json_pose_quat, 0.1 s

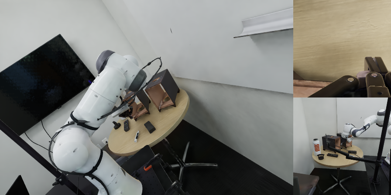R 609 -170 95, 25 -5 -97, 26 96 1, 4. Camera -583 -255 579, 94 -8 -34, -26 -80 -54
{"arm": {"position": [0.609, -0.170, 0.095], "rotation": [0.129, 0.132, 0.983, -0.010], "gripper": 0.004}}

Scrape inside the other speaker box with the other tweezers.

{"arm": {"position": [0.607, -0.171, 0.097], "rotation": [0.129, 0.132, 0.983, -0.014], "gripper": 0.000}}
